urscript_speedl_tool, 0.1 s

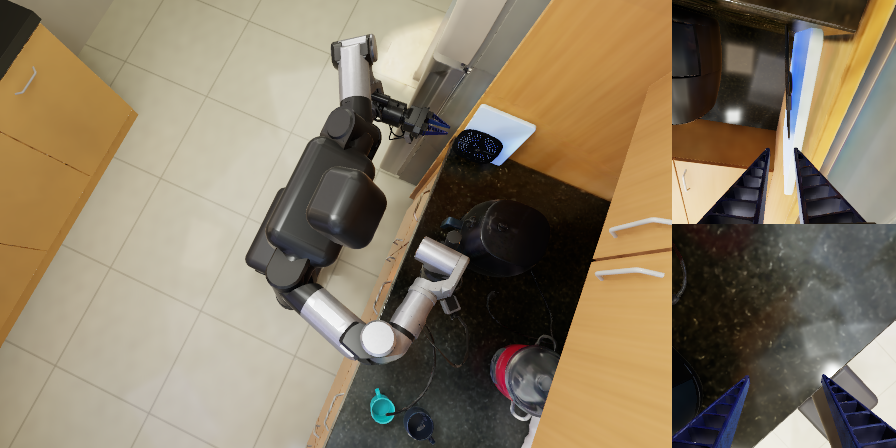R 293 1216 18, 14 94 -32, -92 0 -40, 75. L 381 1241 569, 91 -6 -40, 40 21 89, 26. Camera 1353, 0 98 19, 100 0 0

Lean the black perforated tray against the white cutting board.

speedl(in_tool([0.000, 0.000, 0.000, 0.00, 0.00, 0.00]), a=5) # right
rq_move(71) # right
speedl(in_tool([-0.012, -0.010, -0.026, 0.00, 0.00, 0.00]), a=5) # left
rq_move(132) # left
